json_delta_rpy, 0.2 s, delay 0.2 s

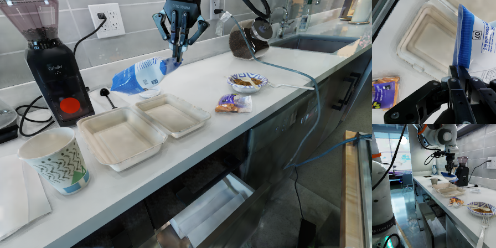R 536 94 194, 14 16 -98, 92 34 19, 4. Camera 242 450 303, 52 -65 -56, -81 -58 -8

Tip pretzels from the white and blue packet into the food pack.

{"arm": {"position": {"x": -5.1, "y": 19.5, "z": 4.2}, "rotation": {"roll": -0.7, "pitch": 0.3, "yaw": -2.7}, "grip": 0.00}}
